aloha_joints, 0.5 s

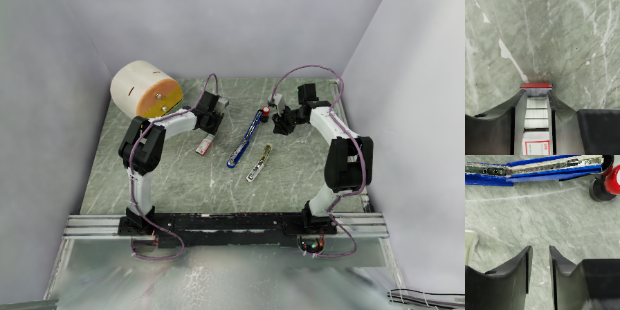R joints 5 97 70 -37 -37 -51, 367 -197 110, 31 62 -72, 90 -44 0, 19. L joints -31 117 80 -19 -1 0, 414 63 31, 49 -28 -82, -50 -86 0, 21. Camera -185 -7 936, 46 -1 -89, -1 -100 1
[-0.549, 2.041, 1.393, -0.328, -0.016, 0.002, 0.24, 0.079, 1.687, 1.217, -0.653, -0.637, -0.889, 0.22]

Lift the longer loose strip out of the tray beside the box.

[-0.547, 2.051, 1.387, -0.322, -0.014, 0.004, 0.24, 0.079, 1.687, 1.217, -0.653, -0.637, -0.889, 0.22]
